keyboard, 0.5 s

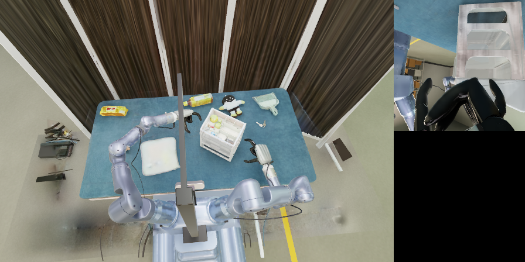R 247 1136 521, -84 46 29, 1 -51 86, 105, tips -16 73 137, -22 164 138, -26 84 88, -42 83 81, -55 84 64. L -36 1107 670, 69 48 -54, 60 4 80, 98, tips 30 73 133, 45 158 136, 36 81 79, 48 81 65, 66 80 60. Camera 1308, -2 87 50, 100 2 0

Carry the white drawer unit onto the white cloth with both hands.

R> a30 r2 w14 L> d36 s24 z5
